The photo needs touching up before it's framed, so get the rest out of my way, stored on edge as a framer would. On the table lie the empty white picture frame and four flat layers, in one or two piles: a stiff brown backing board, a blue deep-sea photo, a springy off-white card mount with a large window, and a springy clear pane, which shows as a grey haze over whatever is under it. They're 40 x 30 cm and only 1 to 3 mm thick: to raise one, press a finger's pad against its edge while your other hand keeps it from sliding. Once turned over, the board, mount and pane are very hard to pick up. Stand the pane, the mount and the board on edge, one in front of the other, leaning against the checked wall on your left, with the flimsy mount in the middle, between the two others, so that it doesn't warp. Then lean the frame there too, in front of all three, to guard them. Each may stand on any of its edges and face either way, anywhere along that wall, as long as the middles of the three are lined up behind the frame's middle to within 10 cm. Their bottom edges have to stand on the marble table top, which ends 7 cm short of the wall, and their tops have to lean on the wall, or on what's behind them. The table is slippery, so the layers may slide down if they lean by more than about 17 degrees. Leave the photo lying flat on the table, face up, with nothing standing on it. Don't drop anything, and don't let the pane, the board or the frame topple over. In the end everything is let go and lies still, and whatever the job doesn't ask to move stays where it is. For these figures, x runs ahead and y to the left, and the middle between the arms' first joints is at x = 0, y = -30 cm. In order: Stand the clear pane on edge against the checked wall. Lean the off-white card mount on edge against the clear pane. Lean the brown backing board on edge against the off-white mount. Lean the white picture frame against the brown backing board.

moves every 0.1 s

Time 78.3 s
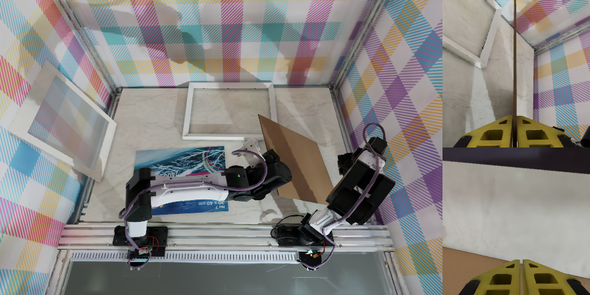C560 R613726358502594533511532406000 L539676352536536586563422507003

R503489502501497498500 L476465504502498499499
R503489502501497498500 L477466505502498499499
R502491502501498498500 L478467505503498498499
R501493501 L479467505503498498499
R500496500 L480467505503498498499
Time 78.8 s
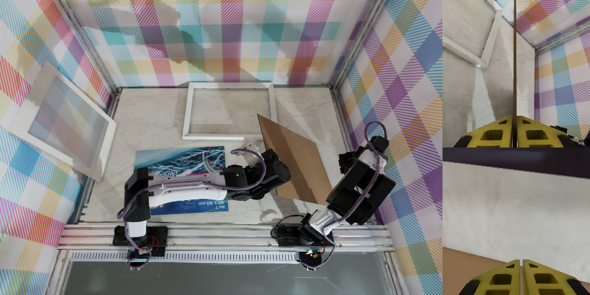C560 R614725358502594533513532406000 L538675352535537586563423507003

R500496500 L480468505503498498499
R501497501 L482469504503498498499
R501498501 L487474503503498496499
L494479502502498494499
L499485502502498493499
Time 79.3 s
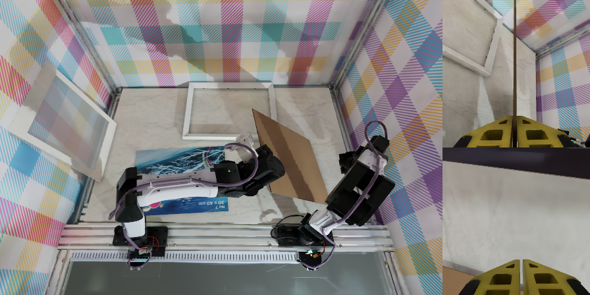C560 R614724358503594533514533407000 L532669352534537586566425505003

L501490502501498494499
L503493501501498495499
L503494501500498495499
L503494501500499495499
L504494501500499495499
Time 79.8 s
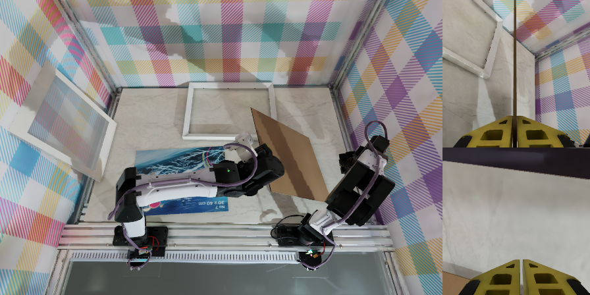C560 R614724358503594533514533407000 L532668353533536587566425506003

L504494500500500496499
L504495500500500496499
L503496500
L503497500
L502498500
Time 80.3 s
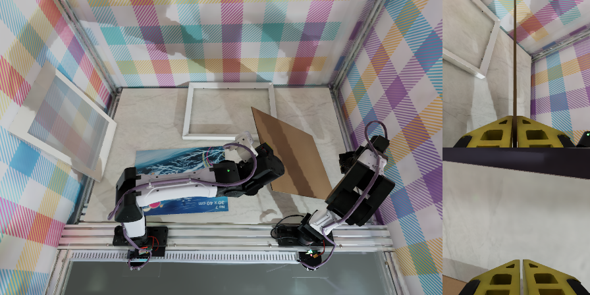C560 R614724358503594533514533407000 L532667353534534588563422506003

hold
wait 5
L496499500500500502499
L491496500500500503499
L481490500499500505499
L472484500499500507499
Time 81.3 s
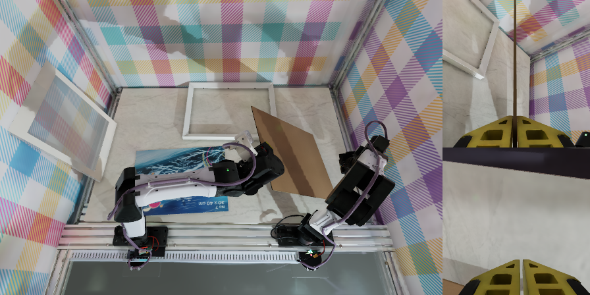C560 R614724358503594533514533407000 L532666353534534588562422506003

L458475500499500510499
L450471499498501513499
L441469498498502516499
L436471497497502520499
L439480497496503522499
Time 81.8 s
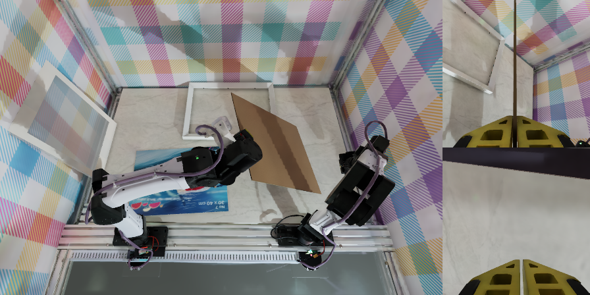C560 R614724358503594533514533407000 L515651354531535588565425507003

L445488497496503522499
L450496496495504523499
L464506495495504520499
L464505496495504520499
L461502497495504519499
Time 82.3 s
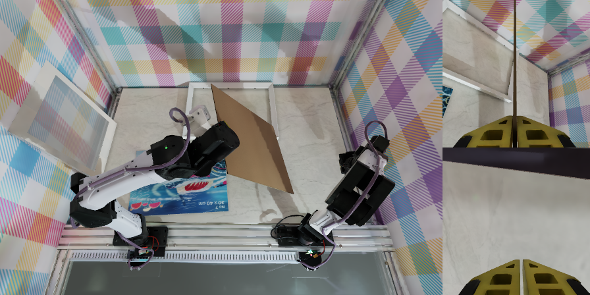C560 R614724358503594533514533407000 L499643355526540588574434508003

L454496498496504519499
L462497497497504516499
L461498496497504516499
L461500497496505518499
L456501499495505520499
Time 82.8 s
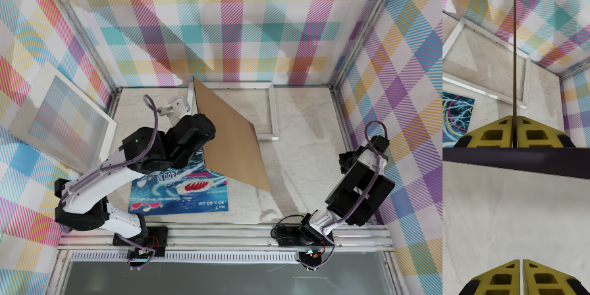C560 R614724358503594533514533407000 L484636357521543588581442509003

L465504498495504517499
L464504497495505517499
L463505498494506518499
L457505500494506519499
L467506498494506517499
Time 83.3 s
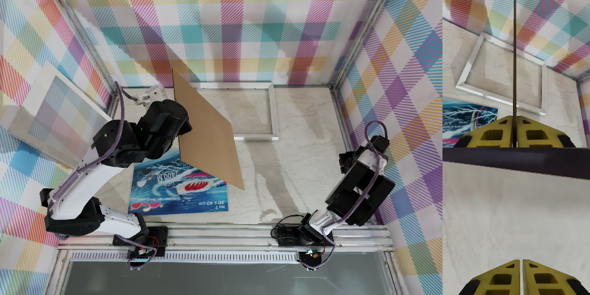C560 R614724358503594534514533407000 L468632360516546588587451510003

L468507496494507516499
L468508498494508516499
L461509501493508518499
L471510499494508516499
L473511499493509515499
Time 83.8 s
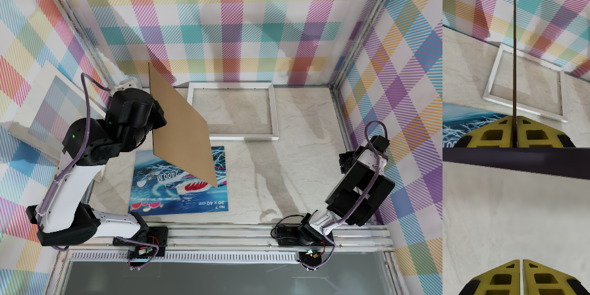C560 R614724358503594534514533407000 L452629362510547588591460511003

L474512502493510514499
L467513506492509515499
L479512502493510513499
L483512503494513511499
L482512506493514510499
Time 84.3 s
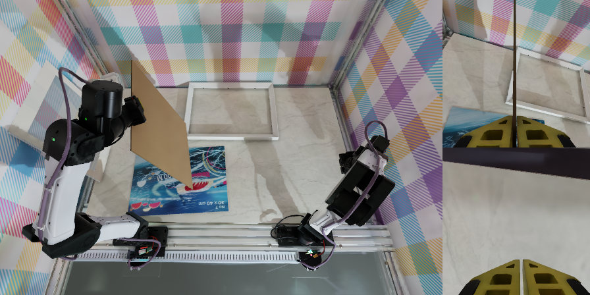C560 R614724358503594534514533407000 L436629364505551586595470513003

L473512510494512510499
L486511508495513509499
L490510511496515507499
L488510514496516506499
L478510518497514506499
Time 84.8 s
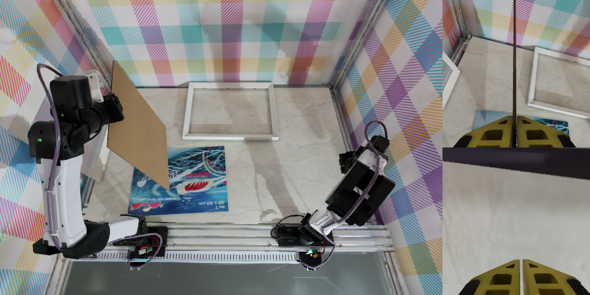C560 R614724358503594534514533407000 L420630367499554584597479514003

L489509517497514506499
L491511522497516505499
L488512526497516504499
L476512528498514504499
L485509523499513504499
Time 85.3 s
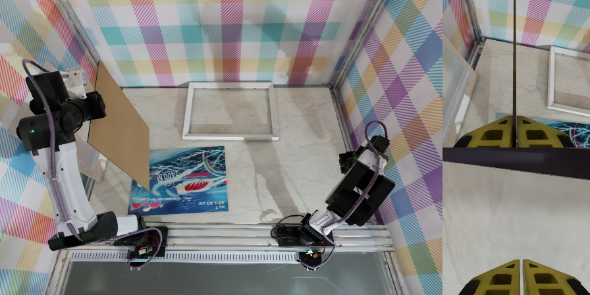C560 R614724358503594534514533407000 L406633371497557582598485514003

L488507523500515503499
L485507523501515502499
L474508525501513502499
L483509523500512502499
L485510523500513502499
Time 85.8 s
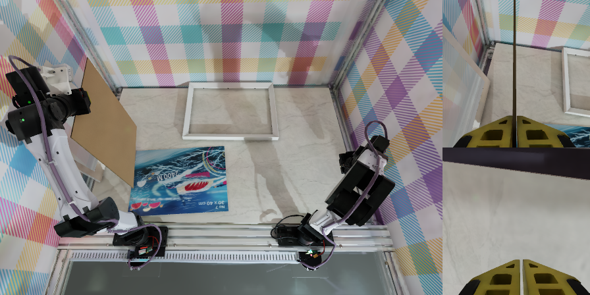C560 R614724358503594534514533407000 L395635377498557582599489511003

L483510522500514501499
L477509521501512501499
L472512522500512501499
L476514520500512500499
L483512517500512500499
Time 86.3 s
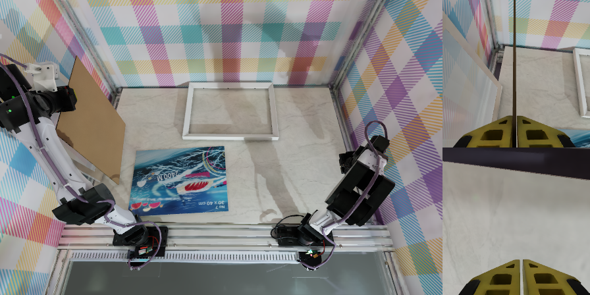C560 R614724358503594534514533407000 L382637381497557582599492509003

L488512514501512499499
L492510513501512498499
L492510512501511498499
L496509512501510497499
L498511511500510497499
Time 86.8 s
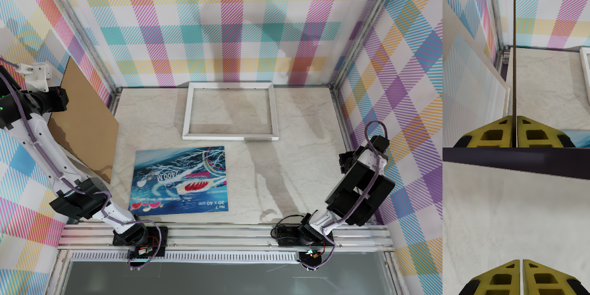C560 R614724358503594534514533407000 L375639382498557582600494507003

L499510510500510497499
L498511510500509496499
L500512509500509496499
L501513509500509495499
L500512509500509496499
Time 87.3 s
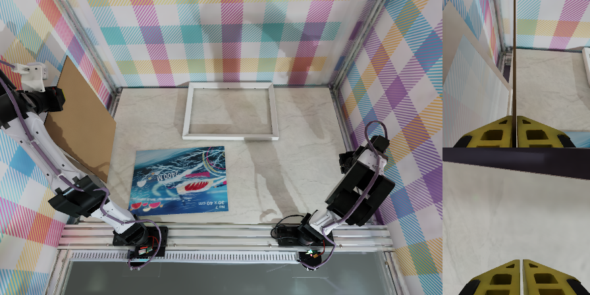C560 R614724358503594534514533407000 L372639383498557582600495506003

L500513509500509496499
L500513509499509496499
L503511509500509496499
L505510509500509495499
L507511508500508495499
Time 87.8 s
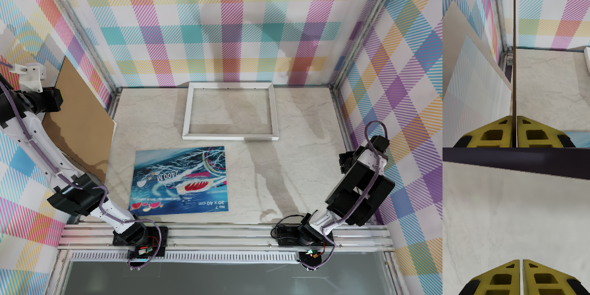C560 R614724358503594534514533407000 L370639383498557582600496506003

L507511508500508495499
L507511508499508495499
L506511508499507495499
L505510506499506496499
L505505502500504497499
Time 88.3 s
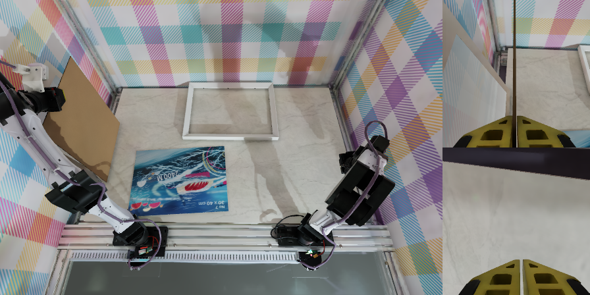C560 R614724358503594534514533407000 L370642385503557582600493501003

L506501499500503498499
L504501498
L502502497
L501502497
L501502497
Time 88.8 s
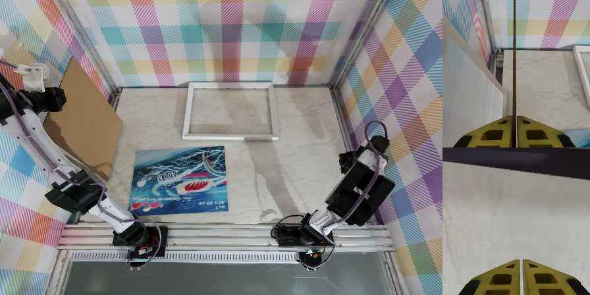C560 R614724358503594534514533407000 L371641386507556583600492497003

L501502498
L501501498
hold
hold
hold
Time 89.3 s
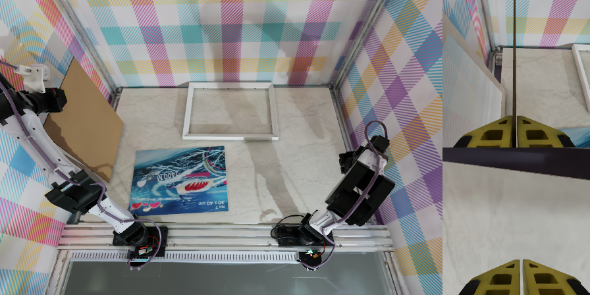C560 R614724358503594534514533407000 L372642385507557582600491498003

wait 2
L498499500
L495499501
L491499502499499500499
L486499504
L483501506498500501499
L482505506497500500499
L486507505497501499499
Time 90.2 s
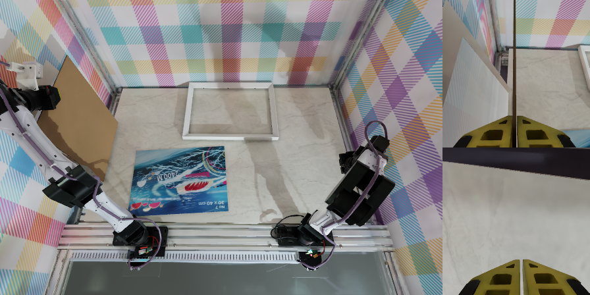C560 R614724358503594534514533407000 L367641386505557582600492499003

L489509503497501499499
L494511501497501499499
L496511501498501499499
L498513501497501498499
L497516500495500497499
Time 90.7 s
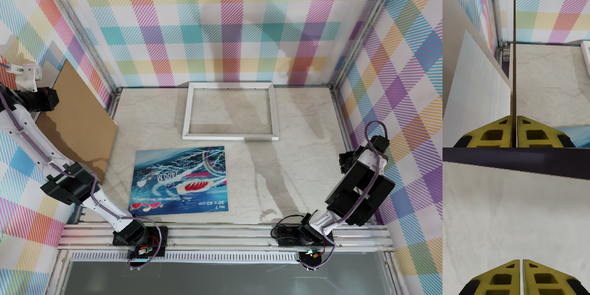C560 R614724358503594534514533407000 L364644386506560580600491500003

L498514499495500497521
L498516498495500497521
L497515499495499498517
L496516499495499498500
L493516499495499501500
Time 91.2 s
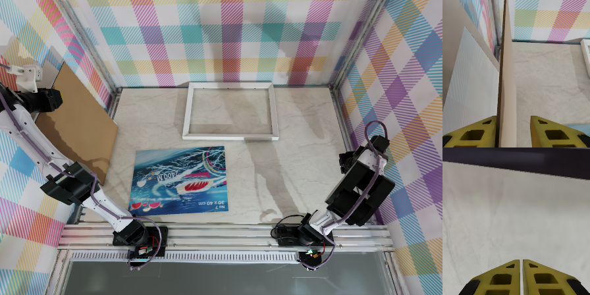C560 R614724358503594534514533407000 L364645386506561579600490500023

L490516499495499504500
L486514499495499509500
L482511499496499513500
R500499500 L481509499496499515500
L480509498496499516500
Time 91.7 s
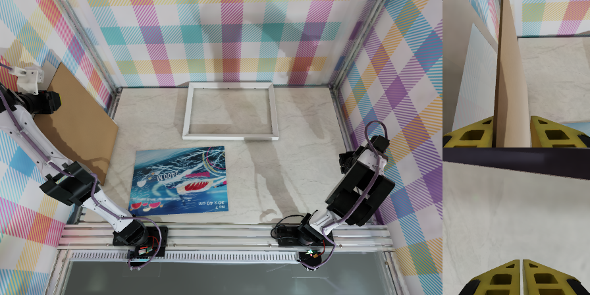C560 R614724358503594534514533407000 L360647386500563578600501499023

R500496500 L480509498496499517500
R500493500 L480509498496499517500
R500489500 L481506498496499516500
R499486499 L482504497497499515500
R497484497 L485497497499498514500
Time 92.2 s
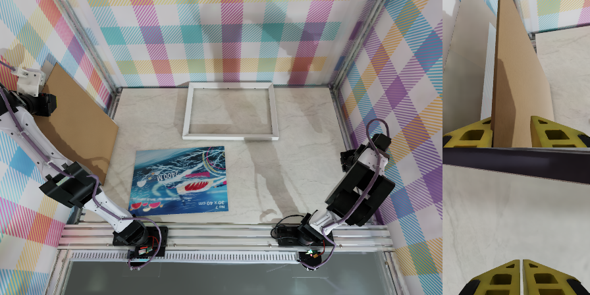C560 R615722359504594535514534407000 L355649386491563577599516498024

R496483496 L488490496501498513500
R496484496 L492483495502498511500
R496484495 L494477494504497510500
R495486494 L495473492504497510500
R495486494 L496468491506497511500
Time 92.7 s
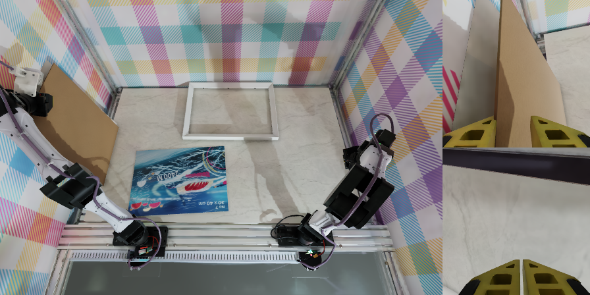C560 R615715360504594535514534407000 L352646385486561578597525498024

R495488494 L503466489506498511500
R496490495 L509469488505498509500
R496493495 L522474488505501508510
R496495495 L532479488504503507510
R496496495 L541490492502504505509
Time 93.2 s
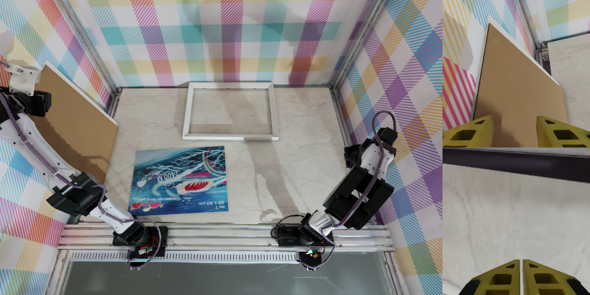C560 R615713360503594535514534407000 L357637380482555581595531500033

R496496496 L545498498501506503500
R497496496 L534504502500504502500
R497496497 L526513508499501500500
R498496497 L523519513499498499500
R499498498 L526523517499497498500
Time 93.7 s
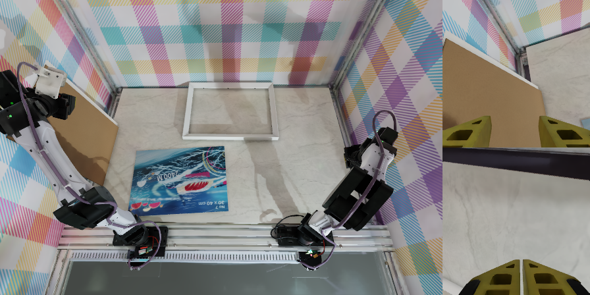C560 R614712359503594534514533407000 L377641381491557582595531489036

L525523519501496498505
L522520520502494498505
L520521521502493498500
L511512517503493499500
L511514517503492499500
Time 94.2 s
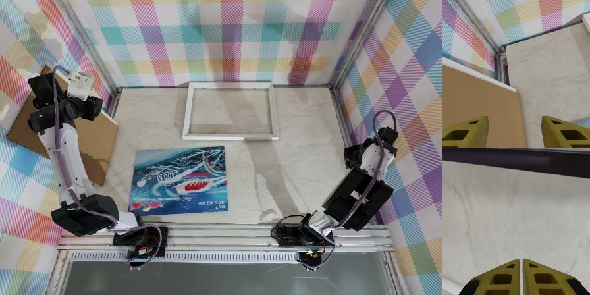C560 R614712359503594534514533407000 L389652387495560580596525487041

L513515519504492499500
L520520521503493498500
L514514518503493499500
L512514518504492499506
L513516520504492499506
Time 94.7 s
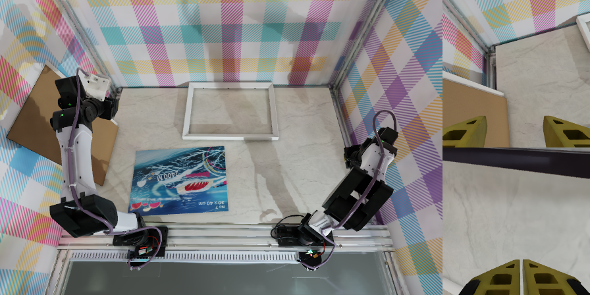C560 R614712359503594534514533407000 L397660393496560580597522488043

L520523523503493497500
L514515519503493498500
L513516521503493498500
L514522523502492498500
L520532527500493497500
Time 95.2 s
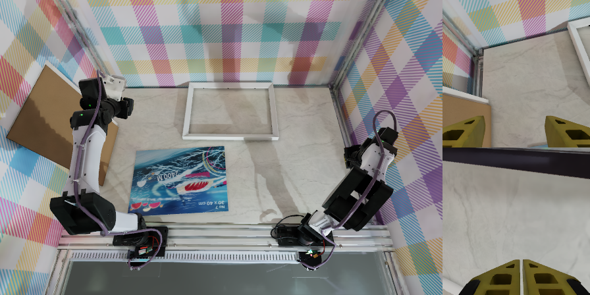C560 R614712359503594534514533407000 L408667399498560580598518489046

L514530523500493497500
L513528523500493497505
L515526523502493497505
L522530527502494497500
L517528522501494498500
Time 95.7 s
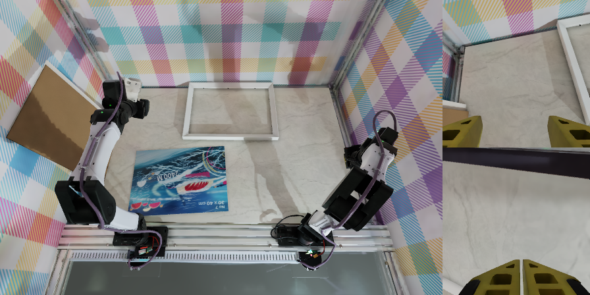C560 R614712359503594534514533407000 L417678406501562579599513489051

L516528523500493498500
L517527523501493497500
L522531526501493497500
L517528521501494497500
L517530520501493497505
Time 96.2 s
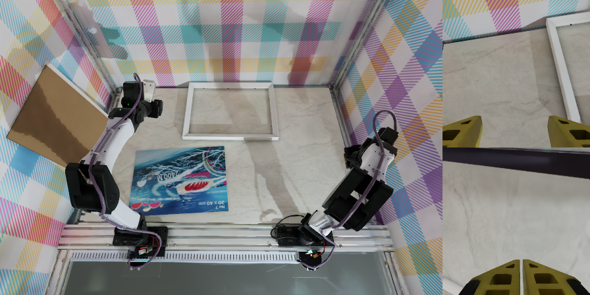C560 R614712359503594534514533407000 L426687413502563578599508490052

L518530521501493497505
L524533525501493497500
L519530520500494498500
L518528521501494498500
L519524523503493497500
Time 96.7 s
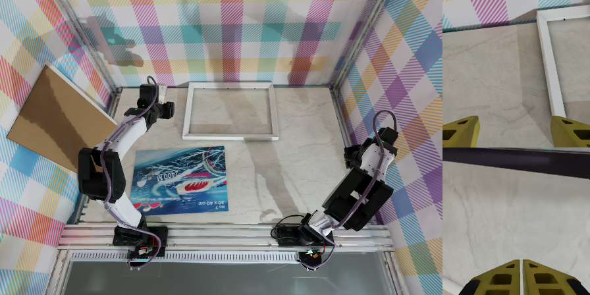C560 R614712359503594534514533407000 L435698418504565576600503492055

L524527526503494497500
L520521523503494498500
L520518524504494497500
L521516527505493497500
L525520530505494496500
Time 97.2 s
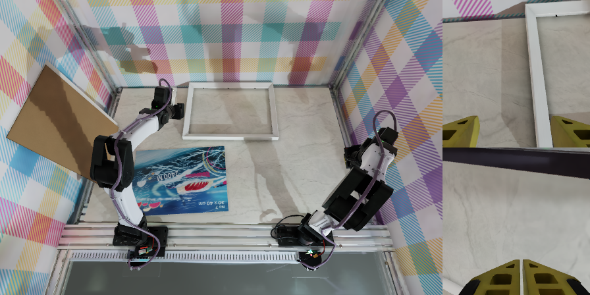C560 R614712359503594534514533407000 L444709425506566575600499493055

L521519524503495497500
L517523522503494498500
L513521522503494498500
L514522524504494499500
L511519518503495499500
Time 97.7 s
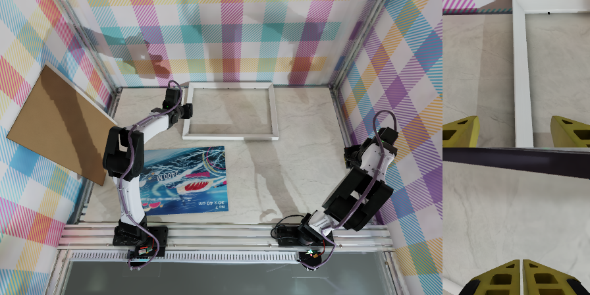C560 R614712359503594534514533407000 L451718431507567574600495495055

L507517515503495500500
L503514514504496501500
L502513515504496501500
L502515514504496501500
L501514513503496501500
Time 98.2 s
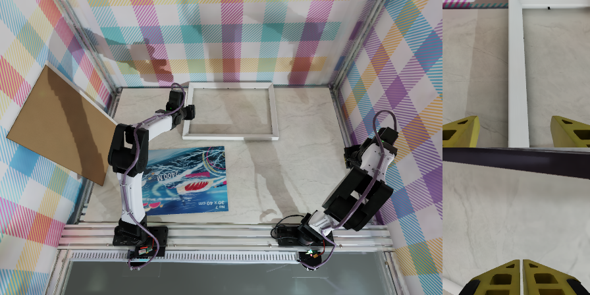C560 R614712359503594534514533407000 L452723434508566574600494495055

L501510511503496501500
L500509511503496501500
L500509511503496501500
L500512511503496501500
L500512509502496501500
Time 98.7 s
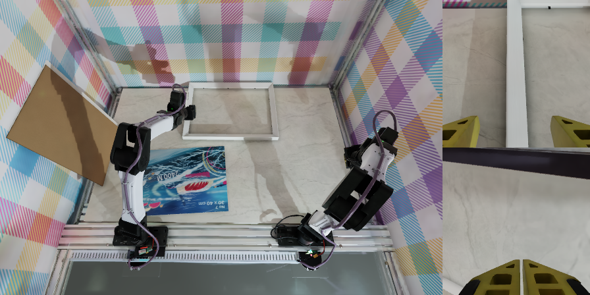C560 R614712359503594534514533407000 L453725435508566575600494495055

L500510508502496501500
L500507507503496501500
L500505507503496501500
L499506507503496501500
L499507506502496502500
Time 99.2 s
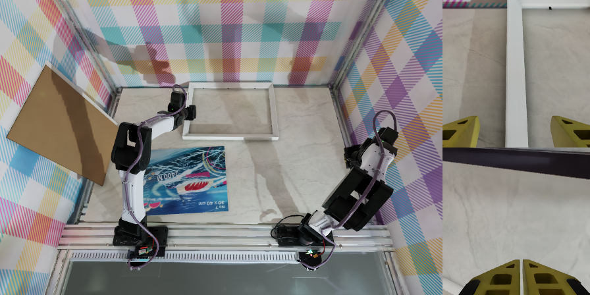C560 R614712359503594534514533407000 L452726436507565576600494496055

L498506505501496502500
L500503503501497501500
L501499501
L502498501
L502499500
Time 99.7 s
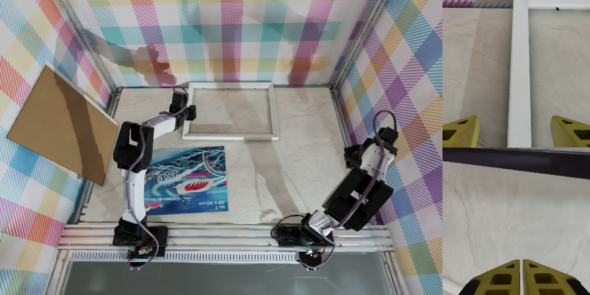C560 R614712359503594534514533407000 L452728437504564577600495499055

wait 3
L500502501
L501505503
L501512507
L501519510
L501517508
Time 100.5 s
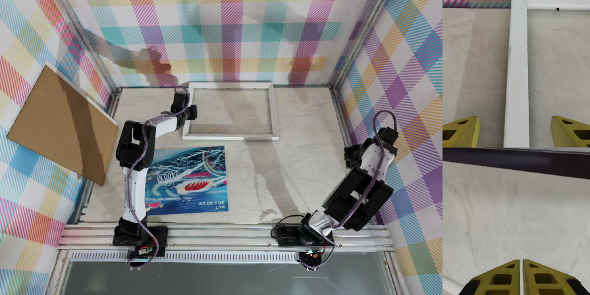C560 R614712359503594534514533407000 L453730439504564577600495499055

L500516507
L500511508
L500510510
L499508507
L498509504
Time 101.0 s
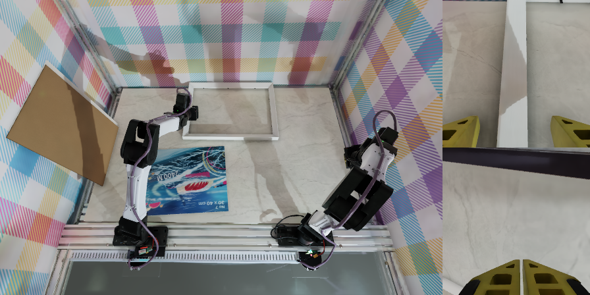C560 R614712359503594534514533407000 L453735442504564577600495499055

L497508504
L498509506
L498508505
L498509504
L497509503
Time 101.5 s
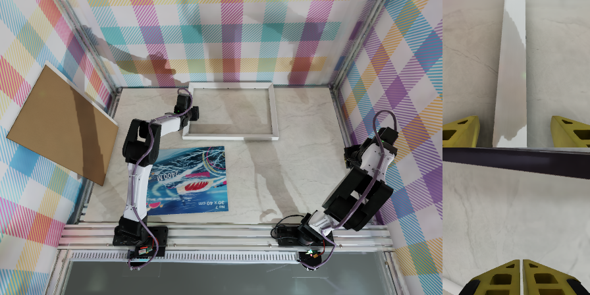C560 R614712359503594534514533407000 L454737444504564577600495499055

L498507503500501500460
L498506502500501500460
L498504501499501500464
L498504501499502500474
L498504501499501500474
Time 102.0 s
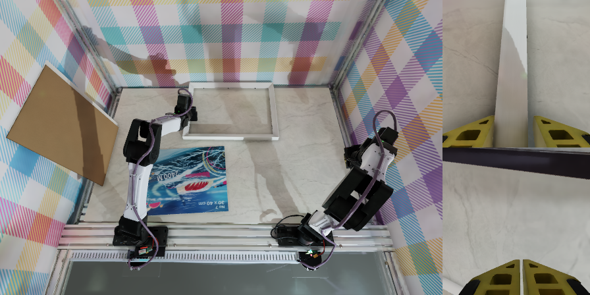C560 R614712359503594534514533407000 L454738444503564577600495499028

L498504501499501500474
L498504501
L498503500
L498504499
L497503499
L497503499
L497503499
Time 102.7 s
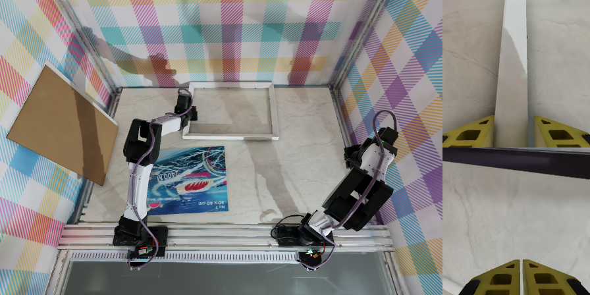C560 R614712359503594534514533407000 L454738445504564577600495499028

L498503499
L498503499
L498503499
L499503498
L498499498
L497496497500500501490
L494487496501500502490
L492479495502500503490
L489466492503499504490
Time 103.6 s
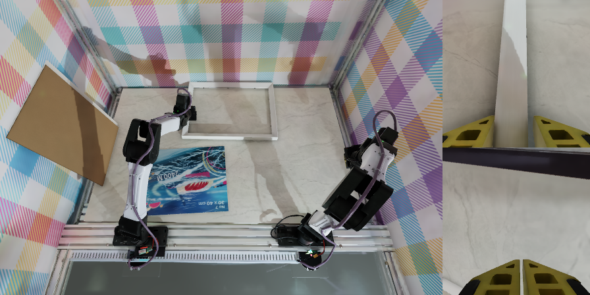C560 R614712359503594534514533407000 L453738445504564577600495498028

L487452490504499505490
L485438488505499507490
L484425489507499509490
L484416488509499509490
L490428491509499506490
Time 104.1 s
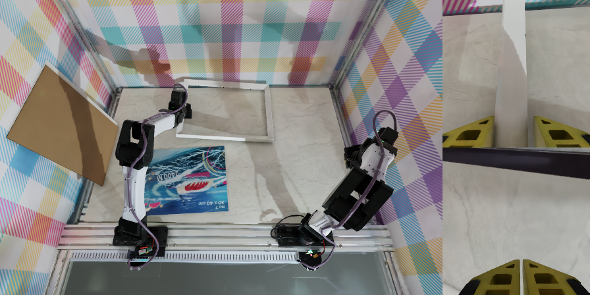C560 R614712359503594534514533407000 L448730442500565576600503498027

L490425491511498505490
L489417489512498505490
L492423491512498503490
L489412489513498504490
L493425494513498501490
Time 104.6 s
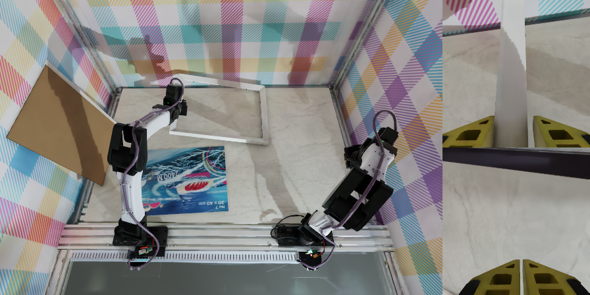C560 R614712359503594534514533407000 L443718438494564577599513497027

L489414488514497502490
L493422492514498500490
L497429494514498498490
L493417491516498499490
L496425492515498498490
